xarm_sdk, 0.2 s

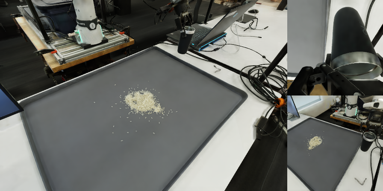R 490 355 142, 49 9 -87, -17 99 0, 73. Camera 924 -352 454, -52 47 -72, 65 76 3
arm.set_servo_cartesian([489.6, 354.9, 142.1, 179.9, 29.8, -170.4])
arm.set_gripper_position(702)

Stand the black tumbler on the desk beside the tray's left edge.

arm.set_servo_cartesian([498.8, 368.8, 119.6, 180.1, 30.9, -169.2])
arm.set_gripper_position(317)
